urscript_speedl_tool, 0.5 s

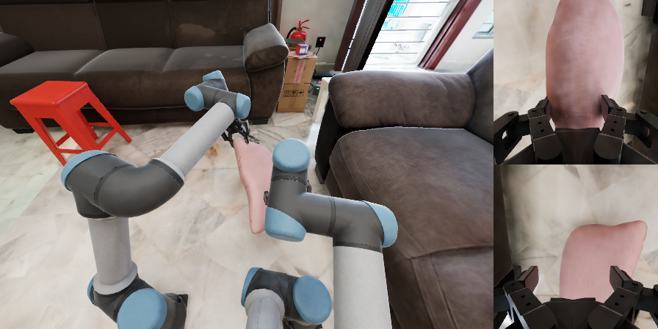R 129 542 336, 14 96 23, -97 18 -17, 85. L -35 552 642, 34 89 -30, 92 -38 -9, 56. Camera 914, -1 74 68, 100 1 0

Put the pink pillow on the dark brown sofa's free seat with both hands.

speedl(in_tool([0.002, 0.029, 0.012, 0.00, -0.01, 0.06]), a=5) # right
rq_move(1) # right
speedl(in_tool([0.024, 0.054, -0.004, 0.15, 0.04, -0.10]), a=5) # left
rq_move(194) # left
